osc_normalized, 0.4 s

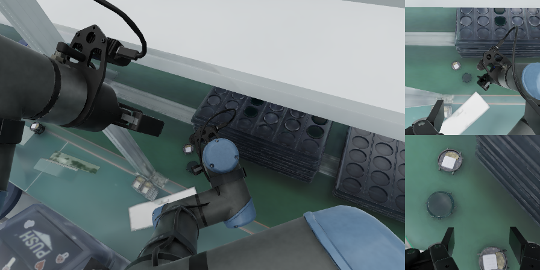R 497 110 66, 26 33 -91, 79 -62 0, 64. L 373 147 456, 45 1 -89, 2 -100 0, 88. Camera 207 -141 833, 41 36 -84, 47 -87 -15

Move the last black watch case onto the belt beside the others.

[0.086, 0.541, 0.072, 0.066, -0.077, -0.479, -0.54, 0.000, 0.000, 0.000, 0.000, 0.000, 0.000, -1.00]
